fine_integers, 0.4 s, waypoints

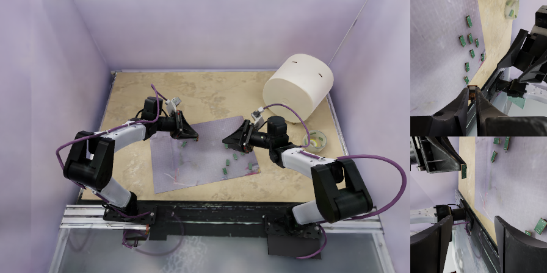R 271 -56 135, 33 89 -32, 11 -38 -92, 54. L 308 83 121, 29 -83 -48, -4 -51 86, 7. Camera -139 -23 915, 48 7 -87, 8 -100 -3
27128,-5638,13516,-19162,1146,-4060,5384,30796,8309,12051,20800,1364,3273,704

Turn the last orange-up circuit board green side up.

28844,-4685,16887,-15790,1419,-3770,5368,31001,3377,16735,16372,832,3136,0
